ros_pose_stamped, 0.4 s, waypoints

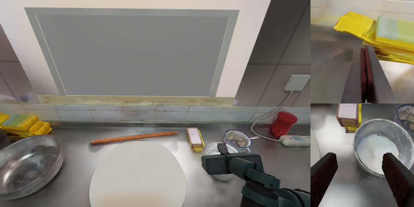R 502 -239 179, 69 -10 -72, 1 -99 14, 43. L 606 822 195, 87 16 -47, 18 -98 0, 0. Base. Head 0 34. Camera 153 2 663, 83 0 -56, 1 -100 1
right_pose: {position: {x: 0.5023, y: -0.2393, z: 0.1794}, orientation: {x: 0.927, y: 0.031, z: 0.368, w: 0.064}}
right_gripper: {position: 0.0434}
left_pose: {position: {x: 0.6059, y: 0.8223, z: 0.1946}, orientation: {x: -0.853, y: -0.077, z: -0.515, w: 0.047}}
left_gripper: {position: 0.0000}
base: {forward: 0.0000, left: 0.0000, turn_left: 0.000}
head: {pan: 0.000, tilt: 0.591}

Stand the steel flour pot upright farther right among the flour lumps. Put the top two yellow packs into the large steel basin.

right_pose: {position: {x: 0.5025, y: -0.2390, z: 0.1796}, orientation: {x: 0.927, y: 0.031, z: 0.368, w: 0.064}}
right_gripper: {position: 0.0433}
left_pose: {position: {x: 0.6059, y: 0.8221, z: 0.1946}, orientation: {x: -0.853, y: -0.077, z: -0.515, w: 0.046}}
base: {forward: 0.0189, left: -0.0024, turn_left: -0.001}
